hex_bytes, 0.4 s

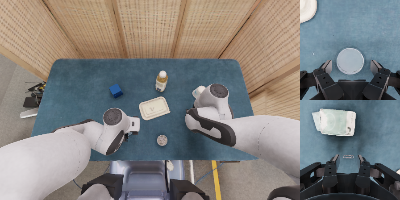R 267 803 216, 0 100 -1, -99 0 -16, 37. L -134 819 118, 1 100 -1, 1 -1 -100, 76. Camera 852, 0 94 35, 100 0 0

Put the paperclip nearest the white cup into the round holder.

8037FC8008008008008F27FE7FB7F48008008001B2
